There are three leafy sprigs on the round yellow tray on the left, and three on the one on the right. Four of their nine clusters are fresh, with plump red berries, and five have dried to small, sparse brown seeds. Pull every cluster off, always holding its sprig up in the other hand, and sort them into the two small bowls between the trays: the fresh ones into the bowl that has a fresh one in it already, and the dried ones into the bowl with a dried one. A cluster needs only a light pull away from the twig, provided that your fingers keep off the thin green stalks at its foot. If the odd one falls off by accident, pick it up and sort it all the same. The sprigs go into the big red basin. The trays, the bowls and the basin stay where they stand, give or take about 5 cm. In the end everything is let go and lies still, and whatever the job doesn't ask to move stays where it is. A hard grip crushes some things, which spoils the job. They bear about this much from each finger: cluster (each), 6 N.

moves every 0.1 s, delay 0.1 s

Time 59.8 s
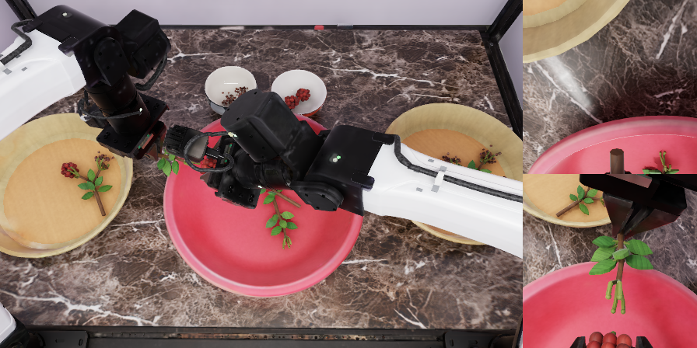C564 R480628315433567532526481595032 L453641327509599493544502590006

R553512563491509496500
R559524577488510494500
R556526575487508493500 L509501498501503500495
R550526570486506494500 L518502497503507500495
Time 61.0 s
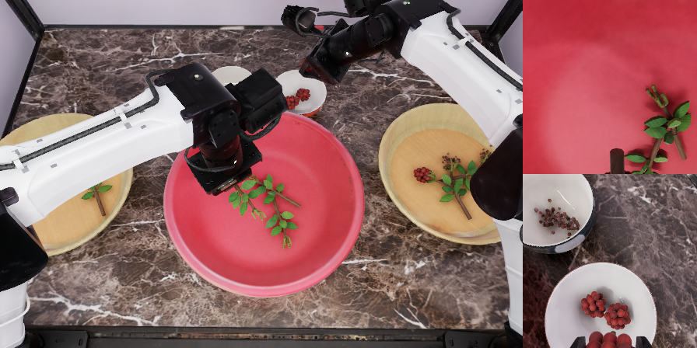C564 R521644378451581533551495586032 L487650319503600508584493553006

R502542493493498496500 L524541508514522499495
R502543493494499495500 L519542508512519499495
R504544491493499495500 L517534507510515498495
R505542489492500494500 L516526506508512498495
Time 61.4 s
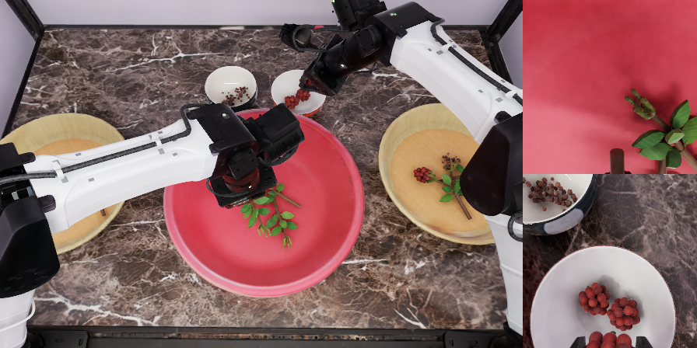C564 R522655377455585528550498587032 L493664319505598517594490533006

R504531490494500496500 L513515504507508498495
R503520492496500497500 L511507503505506498495
R502515492497500498500 L507505501504504498495
R502511494497500498500 L505505500503503499495
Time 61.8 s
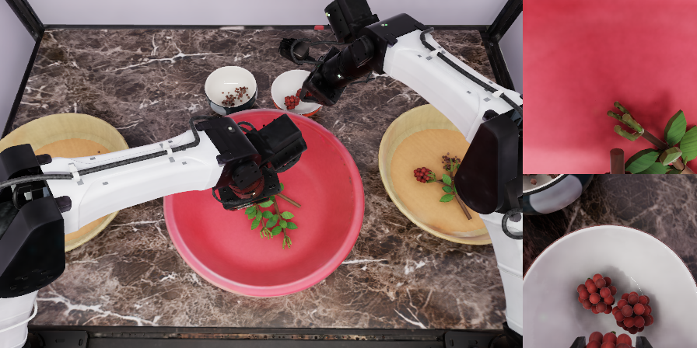C564 R522660376456587525550500587032 L495667321507598521595487528006

R502511494497500498500 L503505499502502499495
R502510494497500498500 L503504498
R502510494497500498500 L503503498
R502509495 L503500499
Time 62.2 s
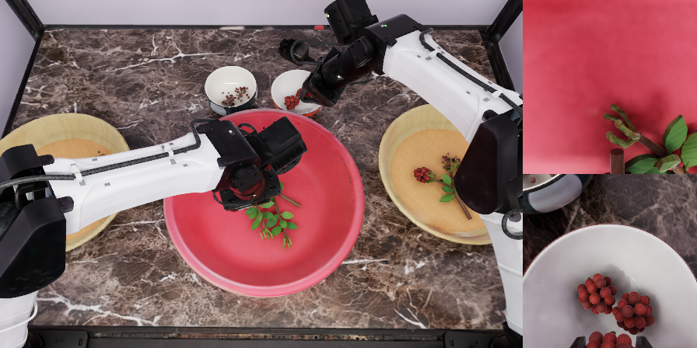C564 R522660376457587525550500587032 L495668321507597522596487526006

R502507496 L502499500
R502504498
R501503498
R501503498
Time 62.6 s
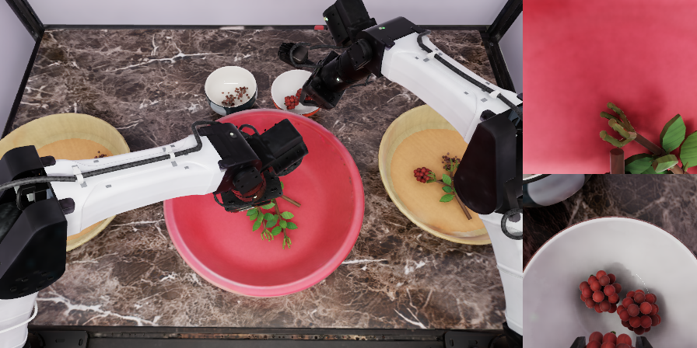C564 R522662375458587524549501587032 L496668321508597522596486525006

R501502498
hold
hold
hold
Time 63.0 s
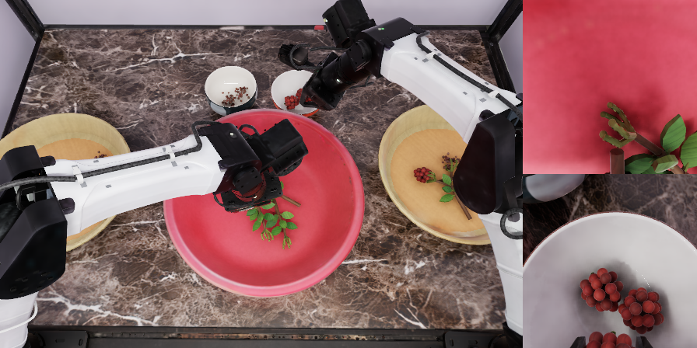C564 R523662374458588523549501587032 L496668321508597522596486525006

hold
R500499500500500501506 L500499500500500500525
R500499500500500501506 L501499500500500500525
R500491501501500501505 L500494500500500500521
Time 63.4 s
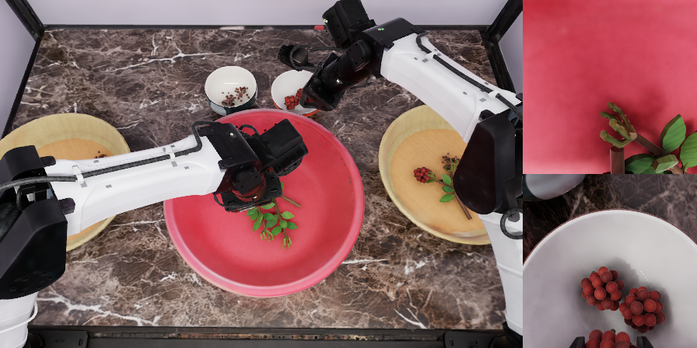C564 R523663374458588522549502587037 L496668321508597522596486525029

R499482502 L500490500
R499459502501501501500 L499477499
R499437502 L499464499501501500500
R513427492501505500500 L496444497504505500500
